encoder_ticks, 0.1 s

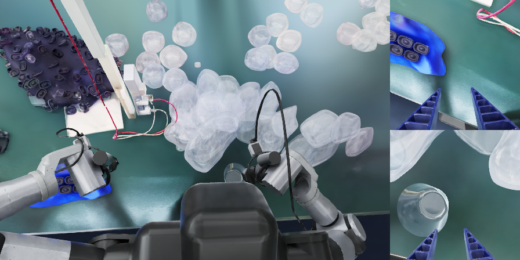R joints -14 -40 16 -139 -44 108 -56, 267 -194 110, 23 14 -96, 25 -96 -8, 39. L joints 21 123 15 -140 81 54 -1, 281 327 204, 23 12 -96, 46 -89 0, 45. Camera 64 27 1197, 33 -1 -94, -4 -100 0
1883,1593,2225,466,1552,3274,1416,39,2286,3453,2219,453,2974,2667,2033,45

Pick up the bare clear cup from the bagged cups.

1881,1586,2230,466,1549,3270,1420,38,2289,3454,2220,454,2977,2666,2030,44
